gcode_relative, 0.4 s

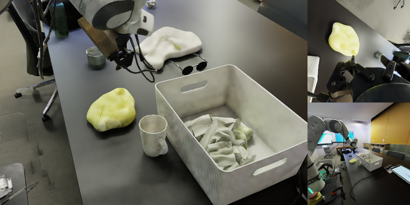R 507 502 211, -15 46 -88, -36 80 48, 89. Camera 329 -349 695, 28 74 -61, 93 -36 0

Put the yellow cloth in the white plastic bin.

G91 G1 X-0.7 Y0.6 Z0.2 A0.0 B0.0 C0.0 S89.0
